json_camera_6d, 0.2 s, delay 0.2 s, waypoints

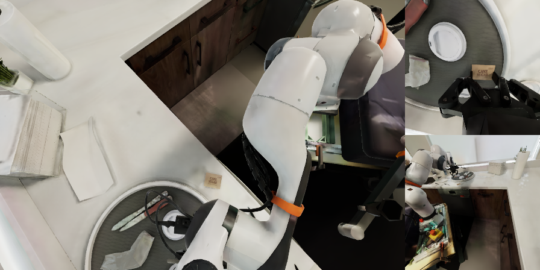R -4 370 598, 0 42 91, 100 9 -4, 58. Camera 737, 0 -29 -96
{"arm": {"position": [-0.004, 0.370, 0.598], "rotation": [0.094, -0.901, 0.423, 0.996, 0.086, -0.039], "gripper": 0.058}}

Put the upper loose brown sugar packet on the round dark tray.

{"arm": {"position": [-0.009, 0.378, 0.612], "rotation": [0.125, -0.899, 0.420, 0.992, 0.119, -0.041], "gripper": 0.020}}
